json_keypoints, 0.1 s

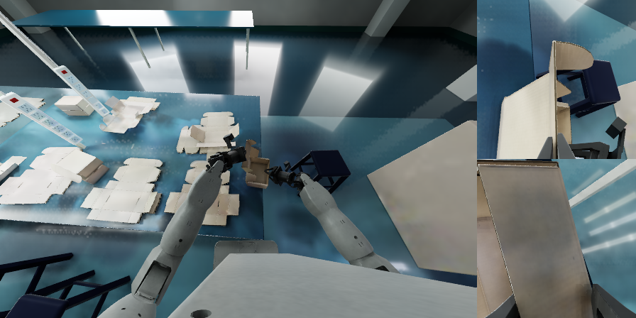R 526 -118 29, 50 64 -59, -35 -47 -81, 43. L 557 30 208, 66 -53 -53, -14 -78 61, 3. Base. Camera 161 61 762, 54 0 -84, 0 -100 0
{"right": {"points": [466.5, -194.0, 99.2, 537.5, -102.7, 54.2, 515.1, -132.6, 3.0]}, "left": {"points": [478.1, 93.7, 271.6, 555.7, 20.8, 215.1, 558.9, 39.1, 200.7]}, "base": [0.0, 0.0, 0.000]}

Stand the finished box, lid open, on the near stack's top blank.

{"right": {"points": [465.5, -192.5, 101.1, 536.2, -100.5, 57.1, 513.9, -129.9, 5.5]}, "left": {"points": [475.8, 96.0, 264.5, 552.1, 21.3, 208.9, 554.7, 36.3, 195.9]}, "base": [0.0, 0.1, 0.000]}
